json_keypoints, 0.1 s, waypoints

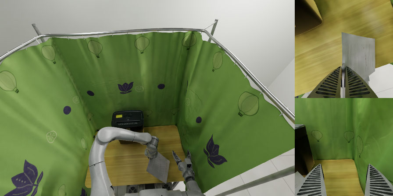R 352 -269 341, 93 -3 -38, -3 -100 0, 119. L 348 -16 248, 5 4 -100, -37 -93 -6, 8. Camera -51 27 1428, 69 -4 -72, -6 -100 -1
{"right": {"points": [240.9, -265.6, 386.2, 354.0, -199.2, 341.2, 350.0, -338.3, 341.0]}, "left": {"points": [342.3, -20.6, 368.2, 343.3, -28.5, 247.7, 353.7, -2.6, 249.3]}}

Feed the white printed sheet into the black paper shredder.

{"left": {"points": [357.9, -3.6, 420.8, 366.2, -3.6, 300.7, 376.2, 13.6, 303.1]}}
